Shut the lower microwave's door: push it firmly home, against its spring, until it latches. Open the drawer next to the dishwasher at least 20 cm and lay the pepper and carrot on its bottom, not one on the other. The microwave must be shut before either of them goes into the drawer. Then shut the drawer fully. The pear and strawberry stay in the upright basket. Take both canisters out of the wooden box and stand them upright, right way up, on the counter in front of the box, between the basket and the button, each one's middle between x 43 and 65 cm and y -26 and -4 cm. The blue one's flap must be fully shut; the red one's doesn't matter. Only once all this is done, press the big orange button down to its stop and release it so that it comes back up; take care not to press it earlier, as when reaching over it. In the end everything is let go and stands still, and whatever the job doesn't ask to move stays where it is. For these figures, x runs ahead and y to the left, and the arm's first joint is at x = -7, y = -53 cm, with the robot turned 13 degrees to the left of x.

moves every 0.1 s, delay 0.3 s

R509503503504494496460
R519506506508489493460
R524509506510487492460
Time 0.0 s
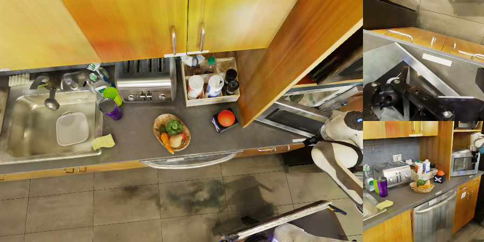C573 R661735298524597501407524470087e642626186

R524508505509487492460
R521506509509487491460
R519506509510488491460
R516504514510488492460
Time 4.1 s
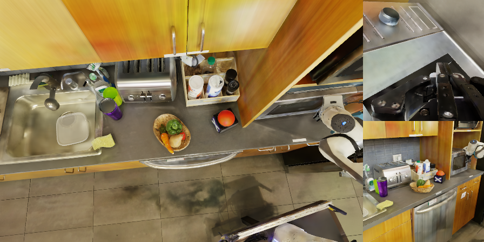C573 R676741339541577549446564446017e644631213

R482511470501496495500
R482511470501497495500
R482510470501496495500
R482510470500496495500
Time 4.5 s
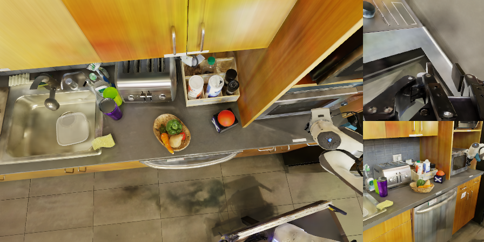C573 R668746328543574552454568443031e642629206

R482510471501496496500
R482511471501496495500
R481511471501496495500
R480513472501497495500
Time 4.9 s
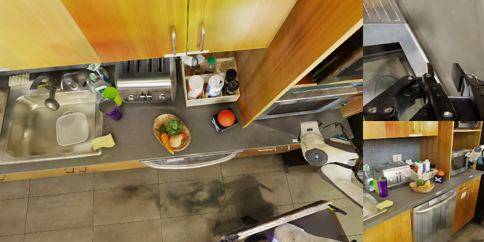C573 R661749319543571555461570441031e641628201

R481513474501496495500
R481515476501496495500
R480516477501496495500
R479517478501495495500
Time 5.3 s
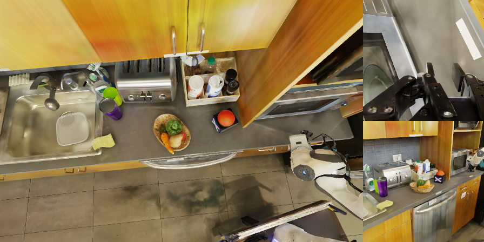C573 R652755307544567560471574439031e639627196

R480519479501495495500
R481520482501496495500
R480522484501496495500
R479523486501496495500
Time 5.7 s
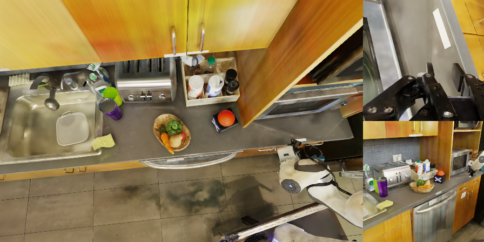C573 R644761300544564563480575438031e637627197

R480524488501496495500
R480524490501496495500
R480525491502495495500
R481525492502495495500
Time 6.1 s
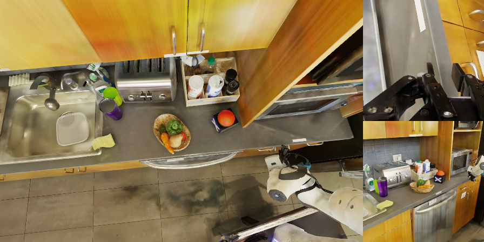C573 R634771294544560566489577437031e632629205

R480526493501496495500
R480525494501496495500
R481525494501496495500
R491525502501497497500
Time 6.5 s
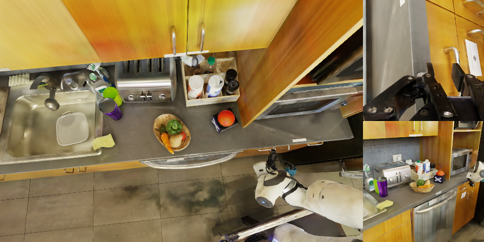C573 R625782291543556570499578438031e625634217

R500523510501499498500
R505516512
R507510509
R507505508
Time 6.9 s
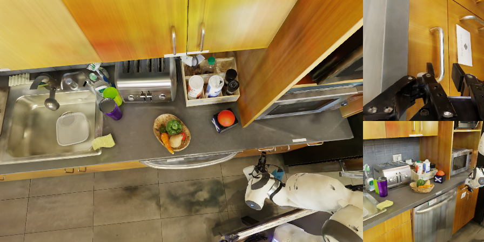C573 R619792292543554573506579439031e618641227

R509505509
R507507507
R505505505
R505504503
